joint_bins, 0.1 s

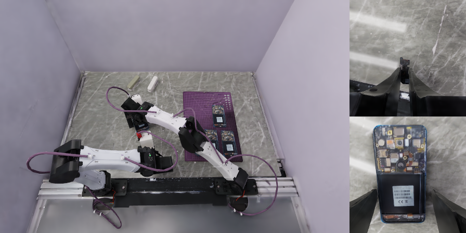R joints 57 152 138 -48 20 30, 359 171 18, 53 19 -83, 37 -93 2, 84. L joints -82 82 52 -65 -44 -95, 120 109 94, 67 15 -72, 21 -98 -1, 14. Camera -181 10 954, 52 -3 -85, -1 -100 3

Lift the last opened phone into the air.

128 128 128 128 128 128 251 128 128 128 128 128 128 0
